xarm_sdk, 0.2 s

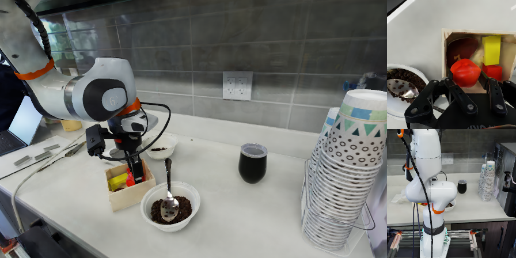R 354 91 57, -1 -1 -100, 48 88 -1, 52. Camera 59 -323 425, 76 50 -41, 53 -85 -4
arm.set_servo_cartesian([354.5, 91.4, 57.4, -179.3, -0.5, 151.5])
arm.set_gripper_position(530)

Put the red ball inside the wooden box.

arm.set_servo_cartesian([360.0, 92.3, 50.3, -180.2, 0.1, 150.1])
arm.set_gripper_position(682)
